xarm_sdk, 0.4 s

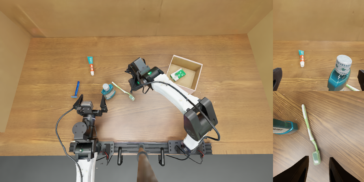R 336 35 128, 18 37 -91, 53 -82 -23, 32. L 247 241 193, 100 -4 -8, -4 -100 2, 100. Camera 32 23 908, 32 0 -95, -2 -100 0
right.set_servo_cartesian([335.9, 35.4, 128.0, -166.0, -20.0, 27.8])
right.set_gripper_position(273)
left.set_servo_cartesian([247.2, 241.4, 192.7, 169.0, -85.3, 8.4])
left.set_gripper_position(847)

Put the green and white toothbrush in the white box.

right.set_servo_cartesian([329.9, 67.8, 93.2, -167.2, -20.5, 42.8])
right.set_gripper_position(266)
left.set_servo_cartesian([247.2, 241.4, 192.8, 169.0, -85.3, 8.4])
